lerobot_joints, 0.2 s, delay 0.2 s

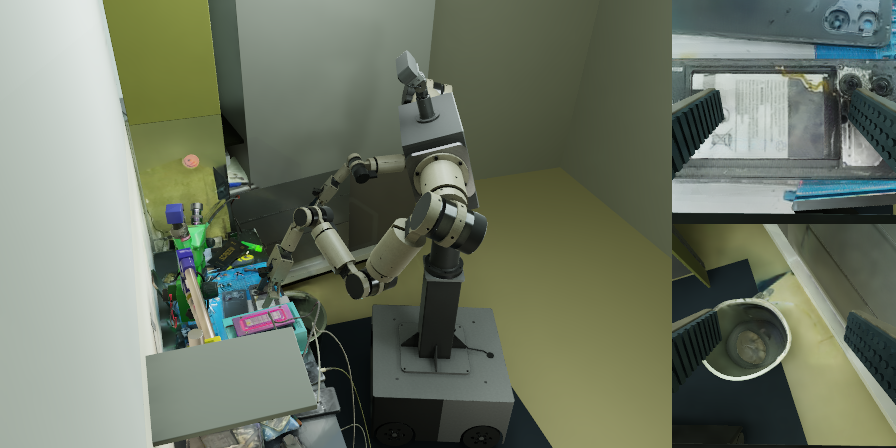R joints 119 -89 69 83 -9 -60 -155, 528 -424 -141, 59 0 -81, 0 -100 -1, 76. L joints -133 -100 138 -91 12 105 -63, 612 298 7, 42 14 -90, 32 -95 0, 76. Base. Camera 316 1700 1257, 4 -82 -56, -100 -5 0
{"right_j1.pos": 118.7, "right_j2.pos": -89.1, "right_j3.pos": 68.7, "right_j4.pos": 82.7, "right_j5.pos": -8.9, "right_j6.pos": -59.6, "right_j7.pos": -155.2, "right_grip.pos": 100, "left_j1.pos": -132.7, "left_j2.pos": -99.8, "left_j3.pos": 137.6, "left_j4.pos": -91.1, "left_j5.pos": 12.0, "left_j6.pos": 104.5, "left_j7.pos": -63.0, "left_grip.pos": 100, "forward.pos": 0.0, "left.pos": 0.0, "turn_left.pos": 0.0}

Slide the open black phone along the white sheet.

{"right_j1.pos": 118.7, "right_j2.pos": -89.1, "right_j3.pos": 68.7, "right_j4.pos": 82.7, "right_j5.pos": -8.9, "right_j6.pos": -59.6, "right_j7.pos": -155.2, "right_grip.pos": 100, "left_j1.pos": -132.3, "left_j2.pos": -99.8, "left_j3.pos": 137.2, "left_j4.pos": -91.7, "left_j5.pos": 12.6, "left_j6.pos": 105.7, "left_j7.pos": -64.0, "left_grip.pos": 100, "forward.pos": 0.0, "left.pos": 0.0, "turn_left.pos": -0.1}
